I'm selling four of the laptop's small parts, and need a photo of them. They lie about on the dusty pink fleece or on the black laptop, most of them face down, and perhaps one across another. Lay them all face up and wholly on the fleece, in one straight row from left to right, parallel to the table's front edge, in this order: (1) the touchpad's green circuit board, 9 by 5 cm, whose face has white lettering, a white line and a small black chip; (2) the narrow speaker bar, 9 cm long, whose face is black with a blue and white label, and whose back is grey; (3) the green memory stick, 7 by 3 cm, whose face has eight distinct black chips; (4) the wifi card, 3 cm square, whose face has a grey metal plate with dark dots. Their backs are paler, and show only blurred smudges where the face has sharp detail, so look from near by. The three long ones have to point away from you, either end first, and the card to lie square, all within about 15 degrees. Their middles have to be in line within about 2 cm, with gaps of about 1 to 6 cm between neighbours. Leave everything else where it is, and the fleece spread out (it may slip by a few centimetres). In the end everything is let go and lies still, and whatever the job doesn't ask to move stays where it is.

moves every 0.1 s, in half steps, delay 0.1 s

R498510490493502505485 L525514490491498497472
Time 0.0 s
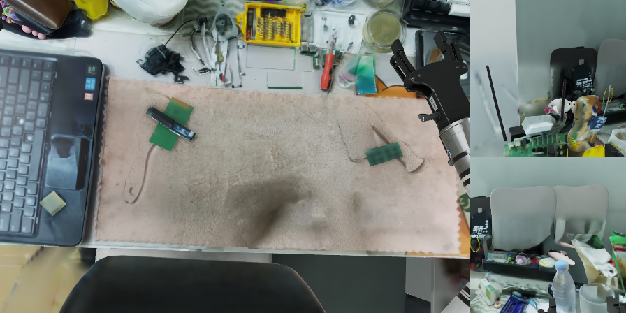C580 R586659317477528593597500524064e574650198 L428658325532526591595499467063e432651206

R497518480485504510485 L550528482485496492472
R496524476483504509490 L565536475483498493481
R497518482489502506500e526486471 L542526483487498496500e503496469
R497518482487504506500e531484467 L540524483487496496500e499494468
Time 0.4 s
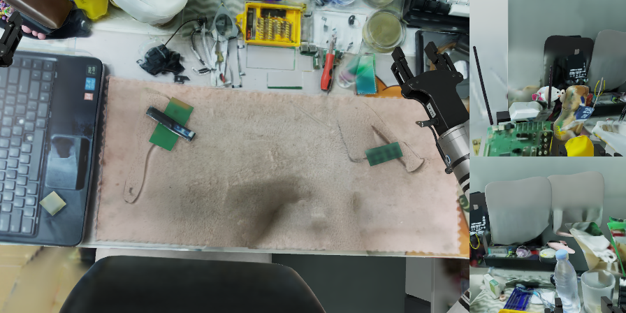C580 R584663314477534591597510521050e575649196 L439664321532534588595490469036e437651203

R505518479485506508500 L543532479483494497500
R502522477483506507500 L559536474481496493500
R497516482487504506500 L540524481487498496500e496494476
R495516483489504506500e519488481 L538524482488496498500e494494479
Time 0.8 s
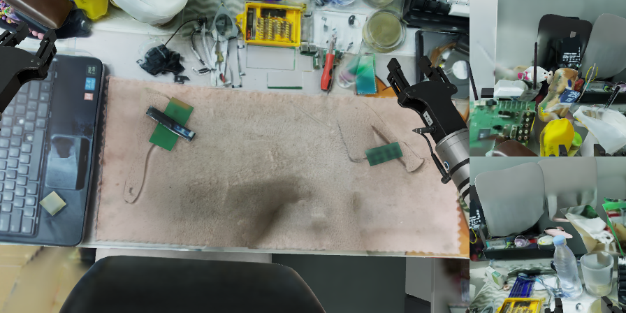C580 R585666310478542588597517516050e579647192 L449669317532542585595482474036e438650198

R496522478483506509500e523486478 L545530478481492495500
R502524475481508507500 L557532477481494495500
R500526474481510509500 L555532477479492495500e495498497
R493530469478510512500 L555534475477492494500e489500506
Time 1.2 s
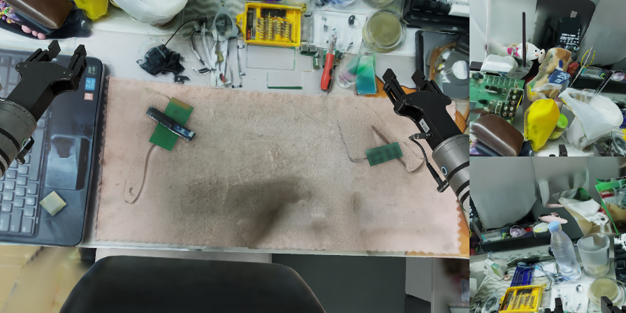C580 R584671305480551584596526507050e582645190 L459676313529553580595473484036e438649196

R496524476483508509500e517490491 L541524481484496499500
R496524476481508509500e519490493 L541524481481494497500
R499530468476512512500 L549526480474488492500e486508539
R496532464474514512500 L559528476472488492500e483510556
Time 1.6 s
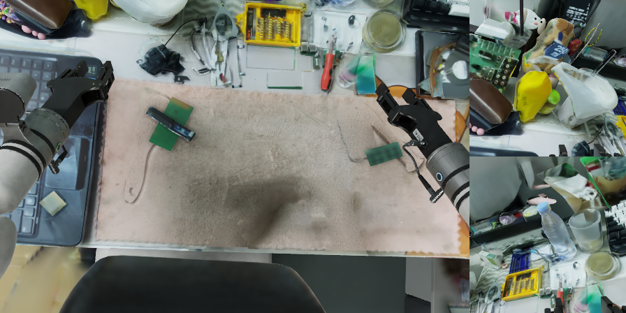C580 R583677299481562576593536495050e584644189 L469682308527564572594466496036e437650201

R495532466475516510500 L553526477475490496500
R495532466475516510500 L553528477473488496500
R491532467474516512500 L555528475471486497500e405478649
R493530469473518510500 L547524478476490504500e435472650
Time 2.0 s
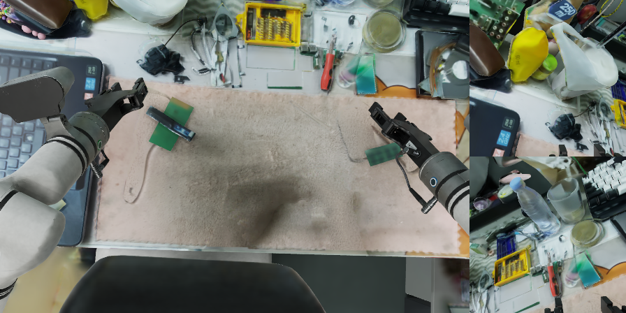C580 R582684292484573566587542475050e584645192 L481689302525577559590459515036e433651216

R493530469475518508500 L543524481476490504500
R495528470475518508500e513498518 L551524477474486500500
R493528471475520508500e516498524 L556522473473482496500
R498524474477518506500 L556520471473482496500e559490553
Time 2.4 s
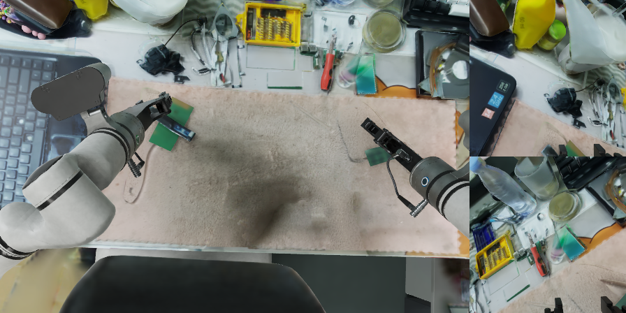C580 R581690286487584553579541455050e586645197 L489694297518587546588465531036e435648235

R496522476477520506500 L552520471473482498500e550482557
R497518480475522506500 L547516476474484500500
R495516483475520506500 L546514474474480500500
R496512488476520504500 L541510477474480502500e537462563
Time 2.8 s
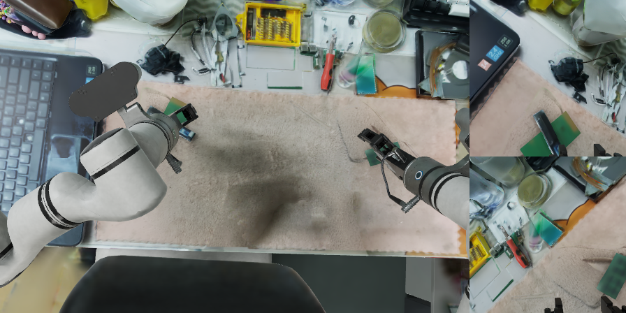C580 R580694281490591540568535436050e588646204 L499699291513594530581472552036e445644244

R498510490476522502500 L533506480474482502500
R499504496486512500500 L517500493486490502500
R499504496488512500500 L513498490486488502500
R501506492480522501500 L514500486478480504500e523464541
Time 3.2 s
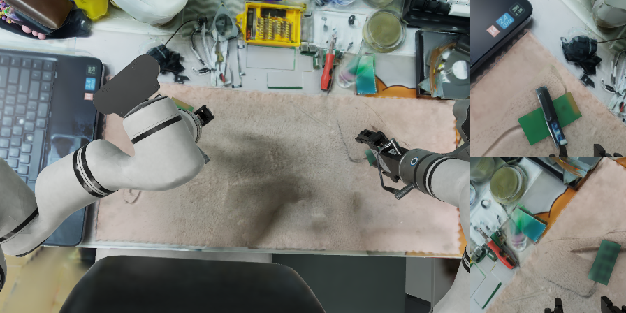C580 R580695279493595529559527424050e589645214 L503700288509598518575481564036e452638253

R497508492478524500500e513486553 L516498487474478504500e528454546
R495506493478522500500e516484548 L513494492477480506500
R501506492477522498500 L511492492479480506500
R501506494479522497500 L513492490479482507500
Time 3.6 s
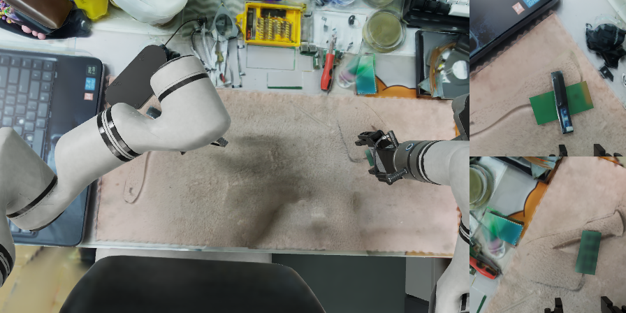C580 R580697277497599513543513411050e590643223 L505699285504600501564496577036e457631260

R499504496488514498500 L509494492487488504500e515460528
R497504494488514498500e510486525 L511494492487488504500e513458528
R497506492483520497500e513480532 L505494495483484509500
R502502498487512496500 L508492499489488506500
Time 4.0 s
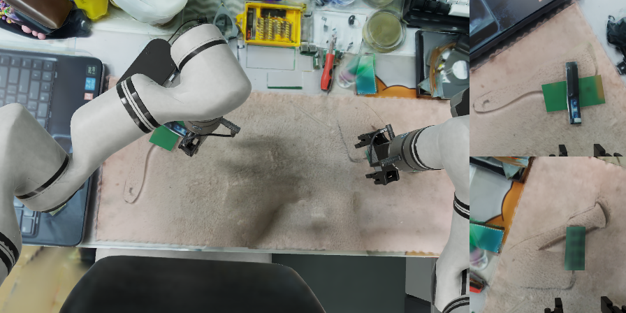C580 R580699276499600502531503405050e590641229 L506699283499599489555510583036e462624264

R500500500496504499500 L506494501
hold
hold
hold
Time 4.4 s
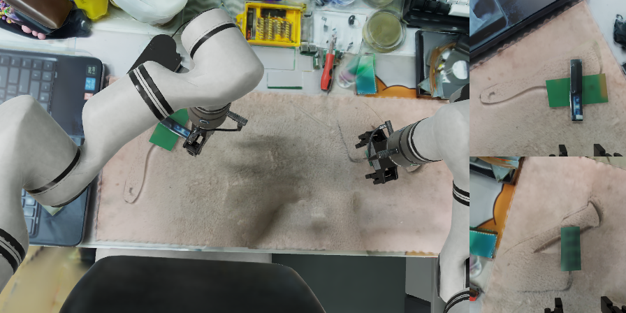C580 R580699276500600501529501404050e591640231 L507698283499599488553511584036e463622265

R511504504 L484504511502500500500
R524508508 L465510522
R530510509 L454514528504498499500
R530512509e530482497 L454514528506498499500
R528512512e530480497 L456516525e453502512
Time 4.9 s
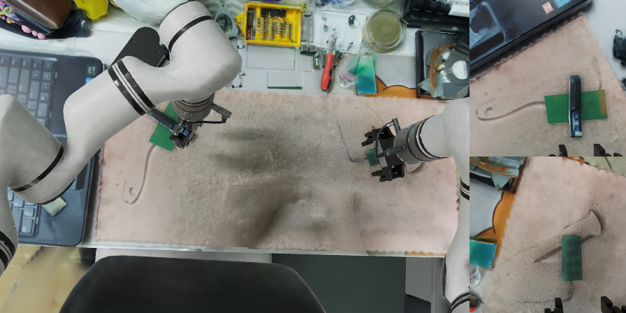C580 R584701278500600501529501404050e593638231 L500700288500600490553508584036e458623266

R532512511 L454518526504498501500e456496513
R530514509 L456518527
R528516510 L458520525504498501500
R528516510 L461520523506498499500
